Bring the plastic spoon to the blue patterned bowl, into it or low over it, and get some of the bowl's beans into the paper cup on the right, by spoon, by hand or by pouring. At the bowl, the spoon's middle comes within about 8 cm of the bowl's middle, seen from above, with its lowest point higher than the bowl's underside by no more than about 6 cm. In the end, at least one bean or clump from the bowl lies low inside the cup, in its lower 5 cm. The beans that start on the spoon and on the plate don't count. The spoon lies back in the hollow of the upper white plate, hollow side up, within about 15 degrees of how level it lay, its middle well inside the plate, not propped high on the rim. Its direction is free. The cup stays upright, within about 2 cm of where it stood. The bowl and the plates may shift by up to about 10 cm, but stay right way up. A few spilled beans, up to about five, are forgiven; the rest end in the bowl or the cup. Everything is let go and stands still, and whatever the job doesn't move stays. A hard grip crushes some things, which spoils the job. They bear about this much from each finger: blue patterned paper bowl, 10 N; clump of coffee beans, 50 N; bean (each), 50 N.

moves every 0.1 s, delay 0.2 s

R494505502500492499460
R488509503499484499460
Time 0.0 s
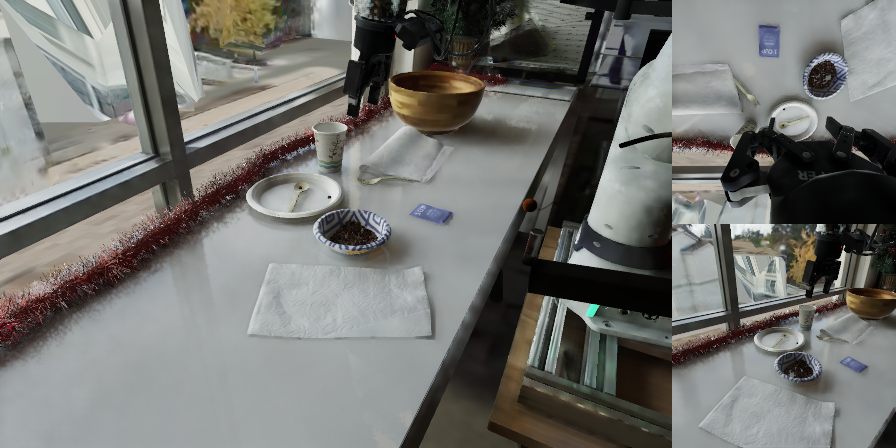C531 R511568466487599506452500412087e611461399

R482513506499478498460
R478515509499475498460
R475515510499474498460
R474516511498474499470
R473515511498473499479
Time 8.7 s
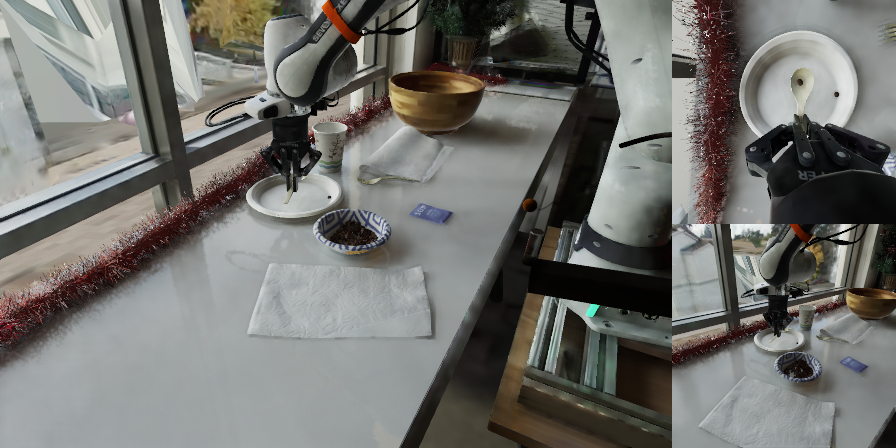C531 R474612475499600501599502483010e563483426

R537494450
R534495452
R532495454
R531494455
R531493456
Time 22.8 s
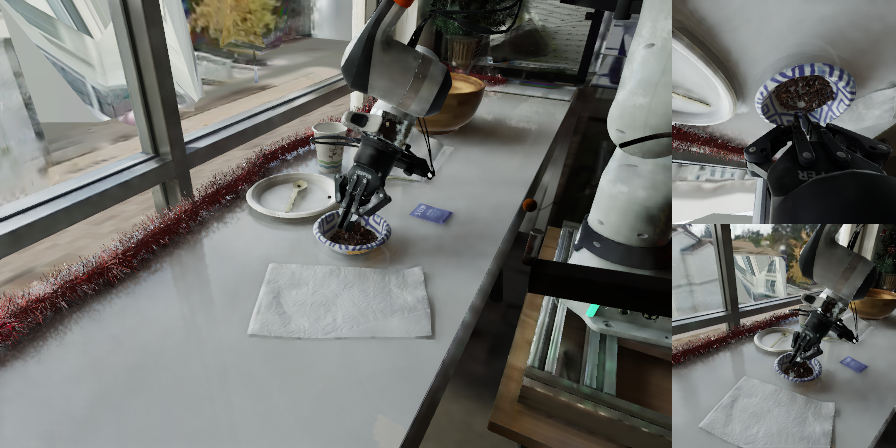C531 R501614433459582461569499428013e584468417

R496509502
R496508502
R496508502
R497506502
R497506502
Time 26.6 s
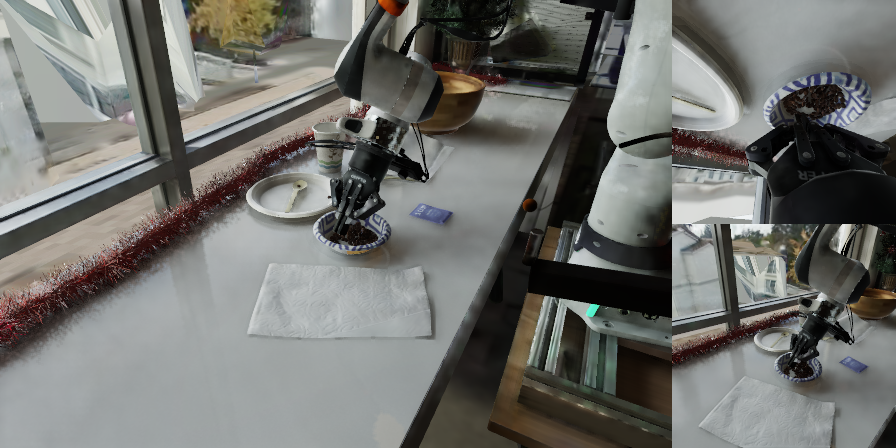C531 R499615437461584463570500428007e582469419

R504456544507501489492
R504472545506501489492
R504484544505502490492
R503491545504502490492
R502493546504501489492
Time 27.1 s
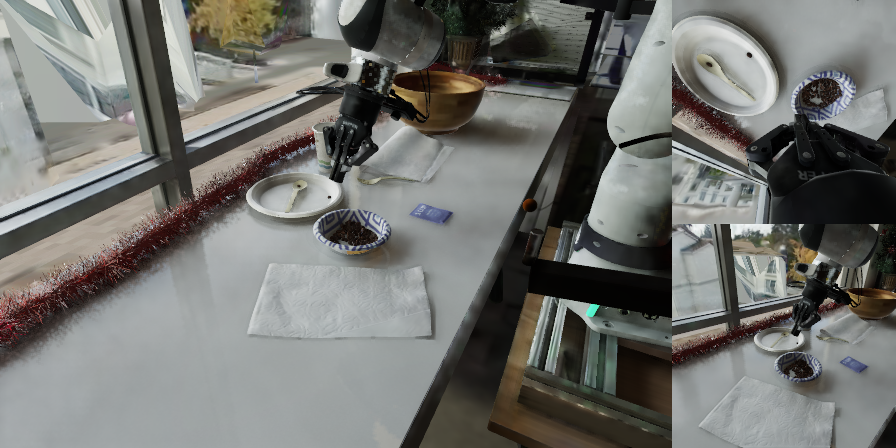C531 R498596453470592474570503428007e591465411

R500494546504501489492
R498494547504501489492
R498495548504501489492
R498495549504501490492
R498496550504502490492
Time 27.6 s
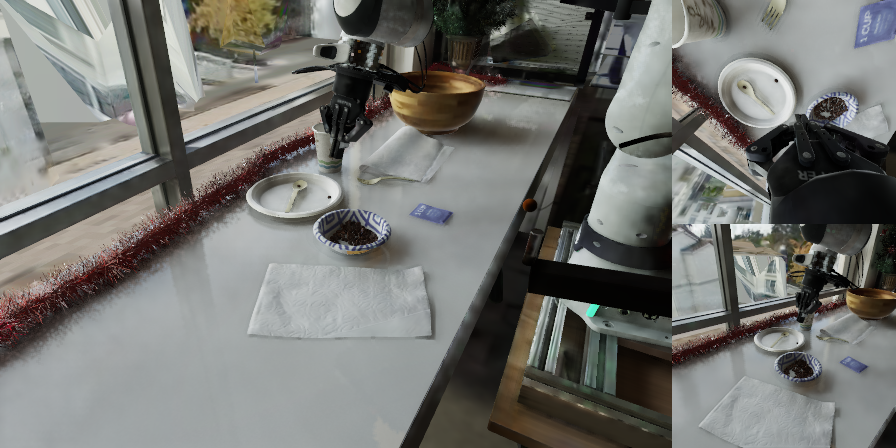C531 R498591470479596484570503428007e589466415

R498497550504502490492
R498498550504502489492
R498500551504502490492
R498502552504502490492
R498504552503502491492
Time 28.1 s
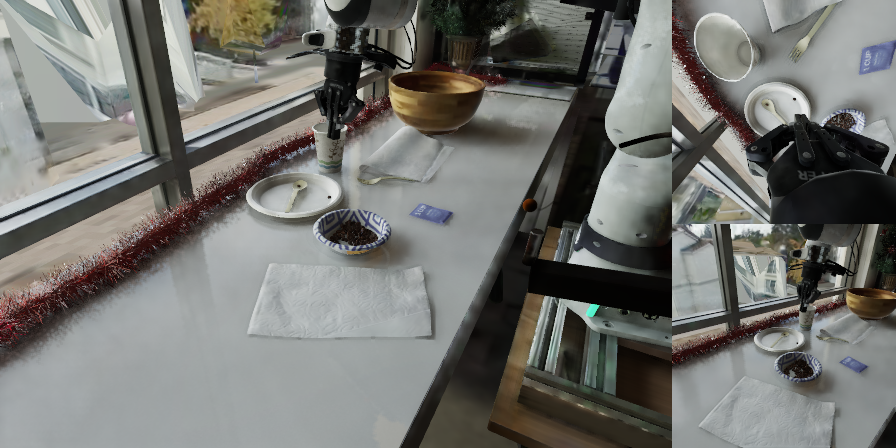C531 R497587488488599492570503428007e585469422

R498507552502501492492
R497510552502501492492
R498512550502502493492
R499511538501502494492
R499512533500502495492
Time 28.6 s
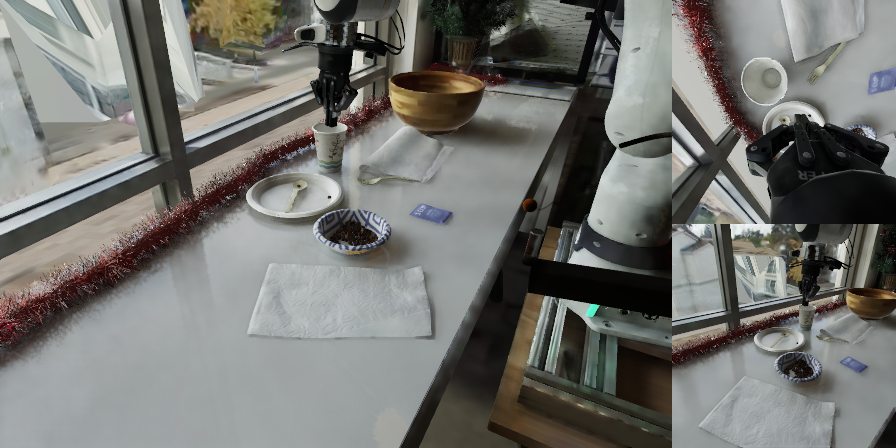C531 R495586506494600498570502428007e579474430

R500510528500501495492
R501509526500501495492
R502508523500501495492
R503508520499501496492
R504508517499501496492
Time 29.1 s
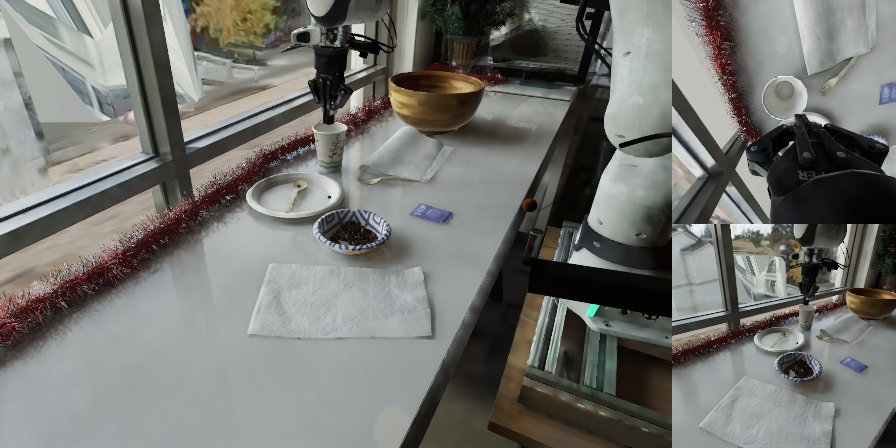C531 R494589516497600500569502428007e575480436

R504508515499500496492
R504507514500500496492
R504507514500500496492
R505507513500500496492
R506506510499500496492
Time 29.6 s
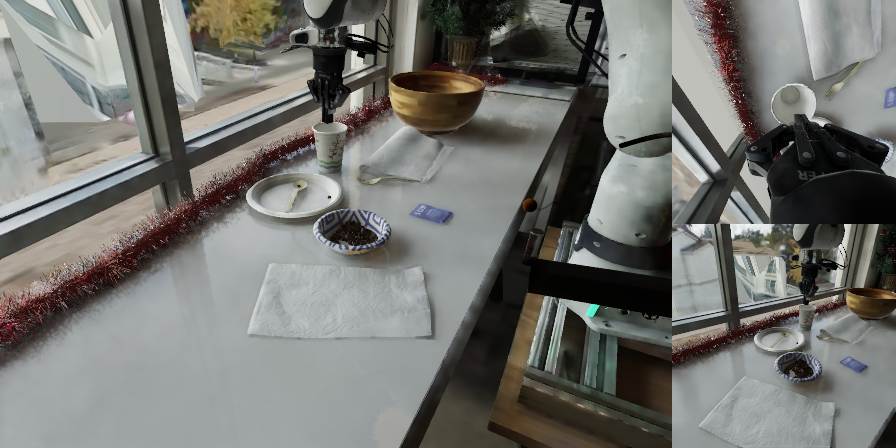C531 R493590521498600500569502427007e573483439

R506506507499500496492
R506505505499500497492
R506505504499500497492
R507505503499500497492
R507505503499500497492
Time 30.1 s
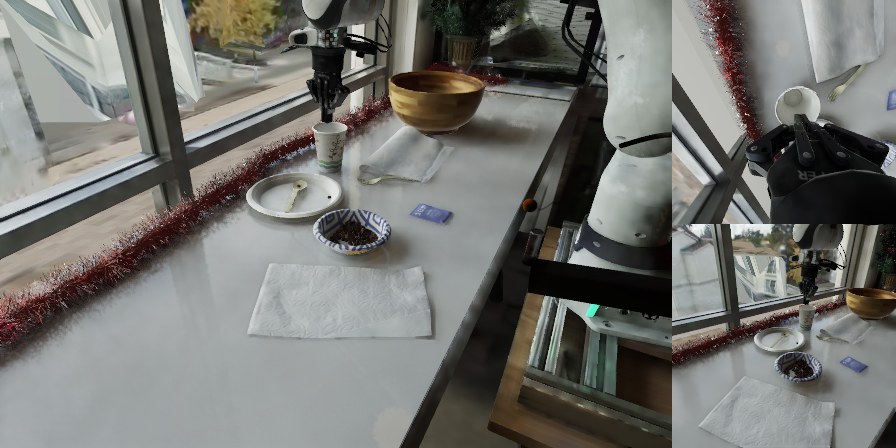C531 R493590523498600501569502427007e572484441

R505505503
R503503502
R501502501
hold
hold
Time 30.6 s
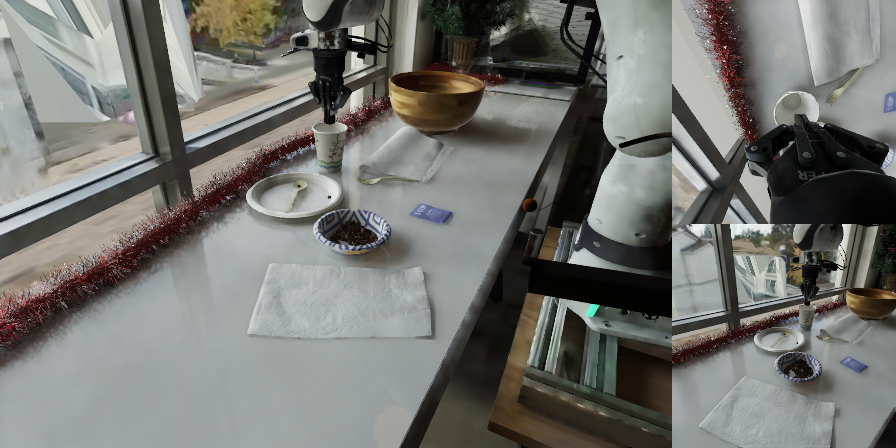C531 R494591524501600500569499427007e572485441

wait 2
R500508500
R500515501
R500520502
R499518503
R498516505
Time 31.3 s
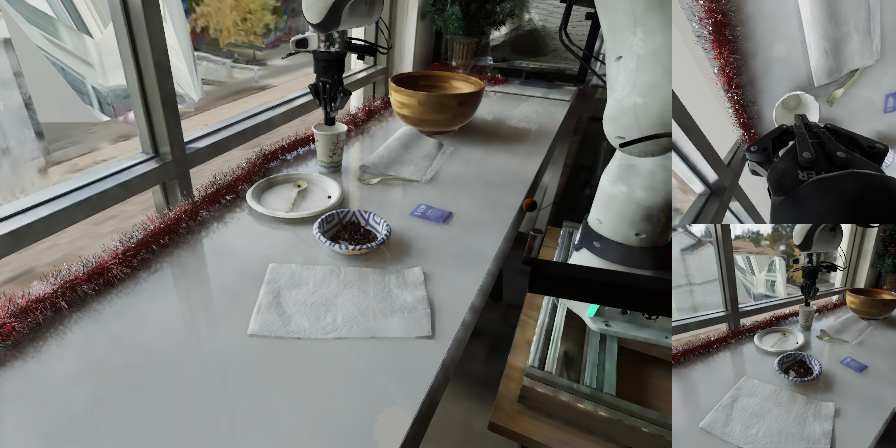C531 R495593524501600499569498427007e571486442

R497513506
R497512507
R497511507
R497511507
R497511507
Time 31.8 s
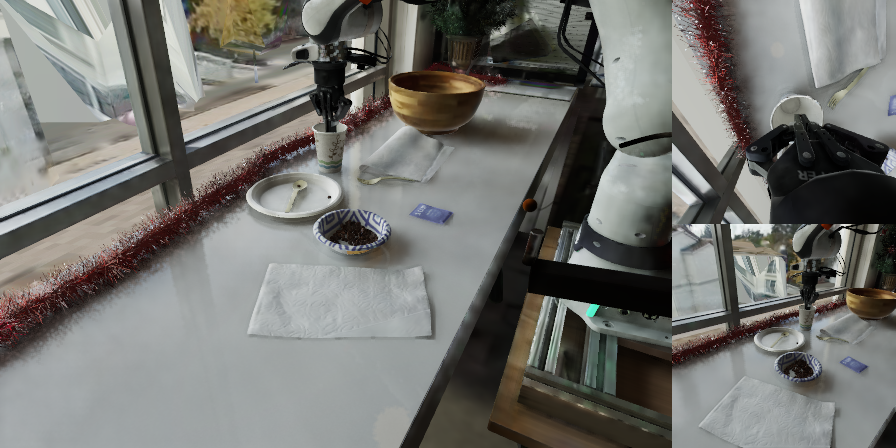C531 R495598524503600498569497427007e570488444

R496511506
R496508506
R496505506
R496503505
R497502505
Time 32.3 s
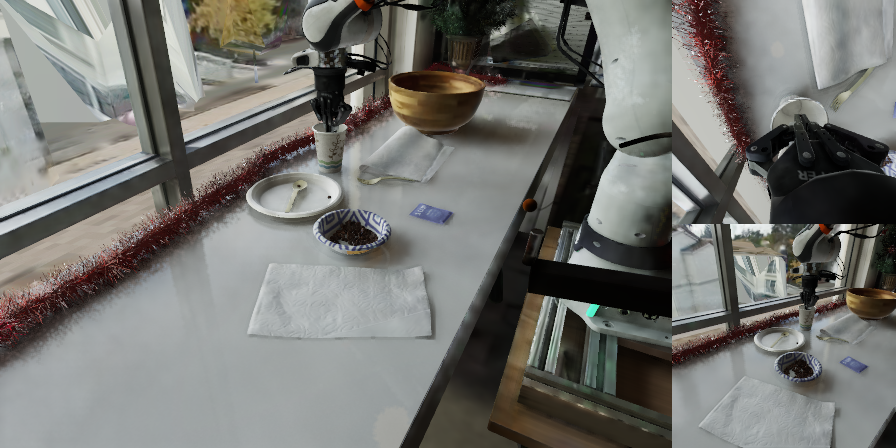C531 R496602524503600498569496427007e570489445

R497502505
R497502505
R498502504
R500502502
hold
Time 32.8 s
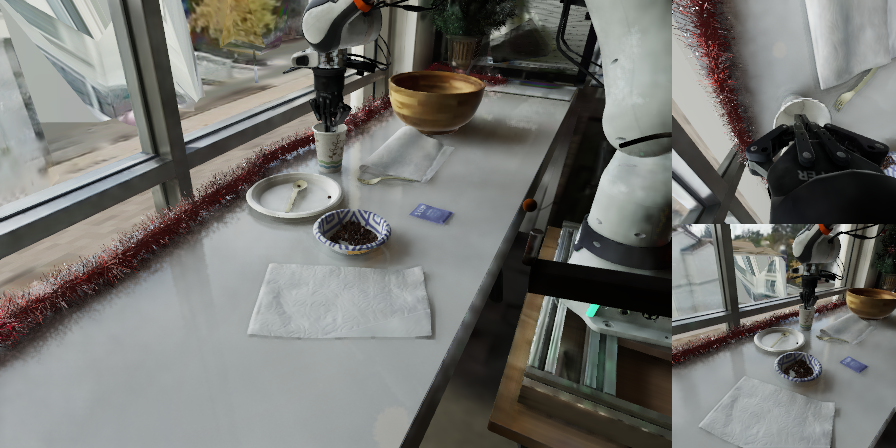C531 R495602525501600499569498427007e569490445

hold
R501500498
R501500498
R501500498
R501499498
R501499498
R501498499
R501498499
R501498499500499500514
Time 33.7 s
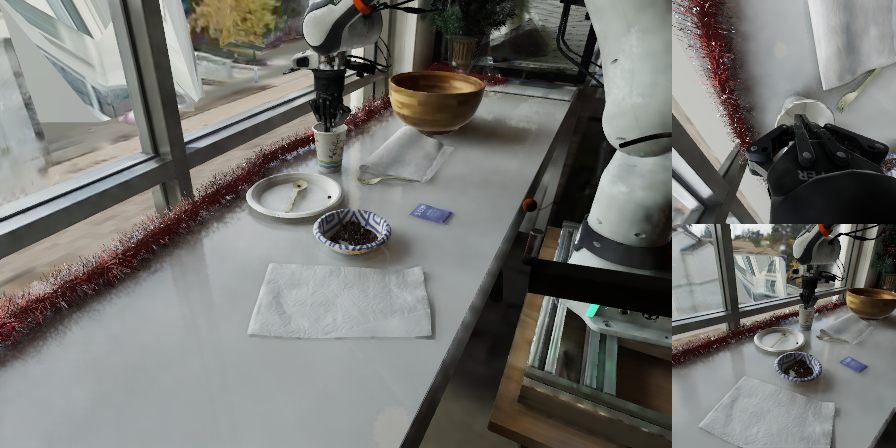C531 R494603526501600500568499427007e569490445

R501498499500499500512
R501498499500500500512
R501498499
hold
hold
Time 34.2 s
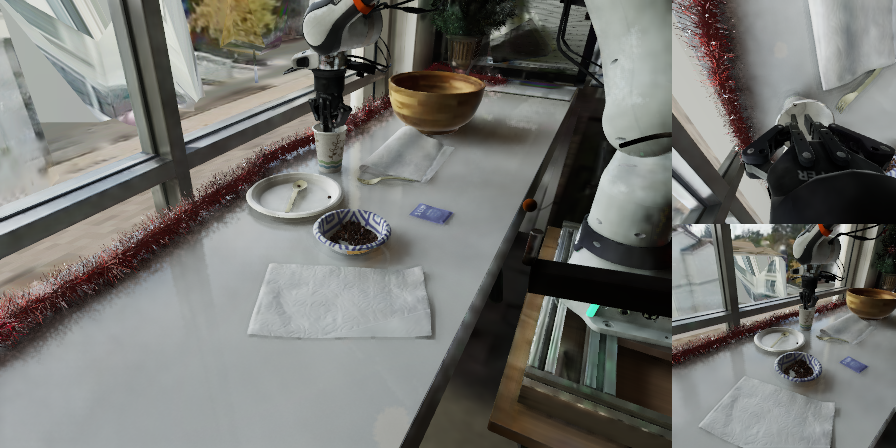C531 R495603526501600500569499427020e569490445

hold
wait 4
R499494500
R499488500
R500470500
R500453499
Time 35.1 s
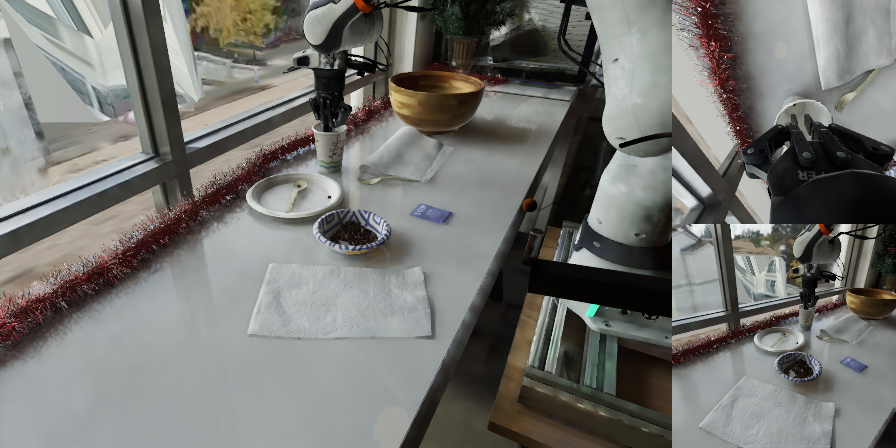C531 R495602526501600500569499427020e570489444

R501442498
R501437498
R501455498
R500475498
R500493498497500498500
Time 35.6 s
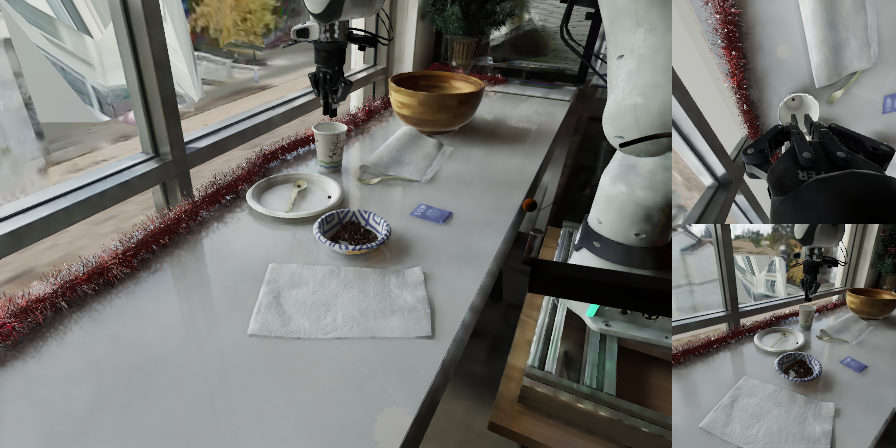C531 R495585526500600502569501427020e573484441

R499502498497500498500
R498504499497500498500
R497503500
R496502501
R495501502
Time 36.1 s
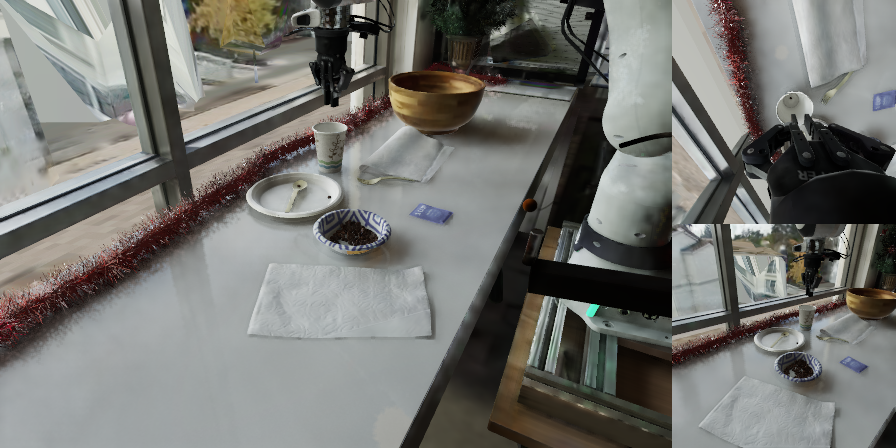C531 R496581525501600501569500427020e574482439

R496501502
R497500501
hold
hold
hold
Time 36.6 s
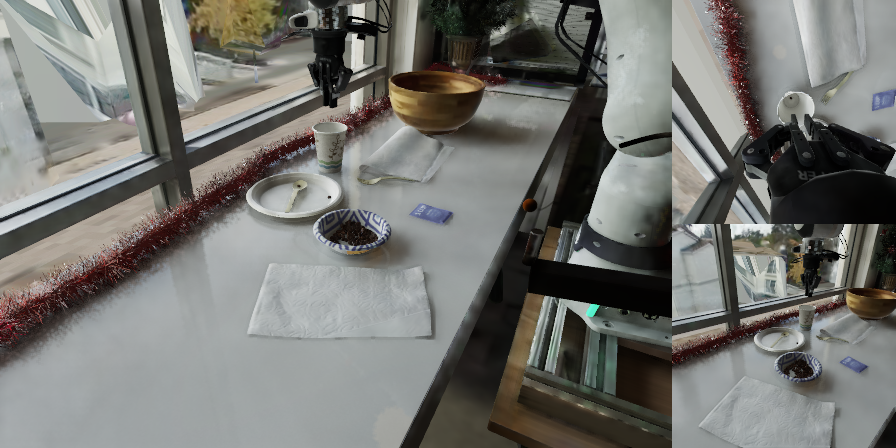C531 R495581526502600499569498427020e573484441

hold
hold
hold
hold
hold
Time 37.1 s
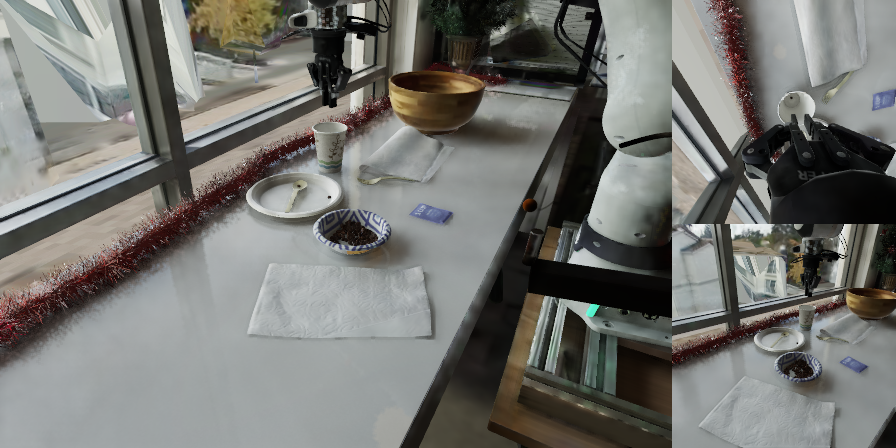C531 R494581526502600499569498427020e573484441

hold
hold
hold
hold
hold
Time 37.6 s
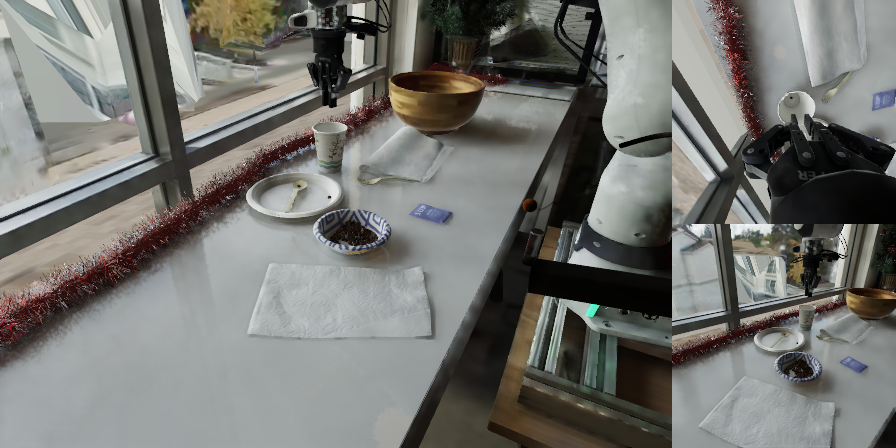C531 R494581526502600499569498427020e573484441

hold
hold
hold
hold
hold
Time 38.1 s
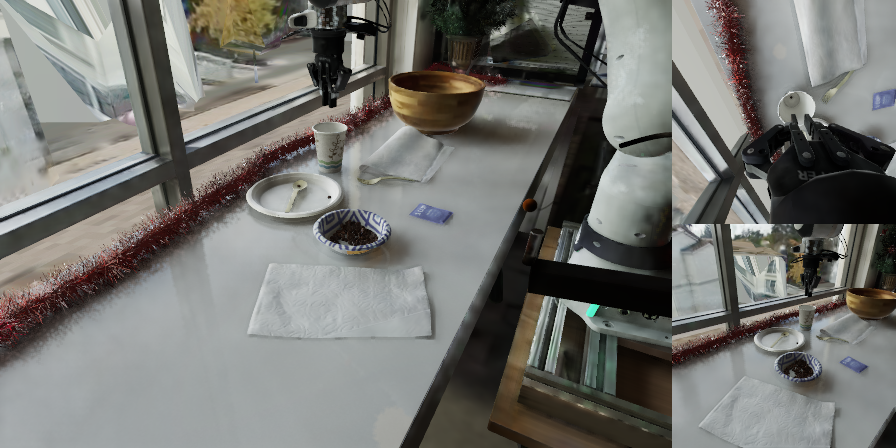C531 R494581526501600499569498427020e573484441

done
